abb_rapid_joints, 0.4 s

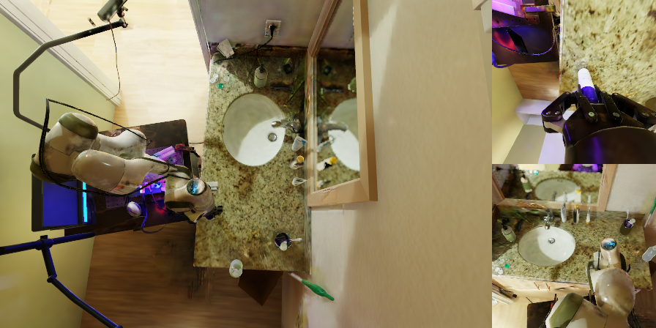R joints -15 -19 -28 -161 -47 148 90, 280 -285 86, -3 -31 -95, 100 -8 0, 35. Camera 452 -299 1311, 3 19 -98, 99 -16 0
MoveAbsJ [-15.3,-19.1,-28.5,-160.8,-46.6,147.6,90.1], vmax, fine, tool0;
g_MoveTo 35.0;

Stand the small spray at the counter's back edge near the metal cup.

MoveAbsJ [-6.2,-12.1,-31.0,-149.8,-36.3,148.4,70.5], vmax, fine, tool0;
g_MoveTo 0.0;
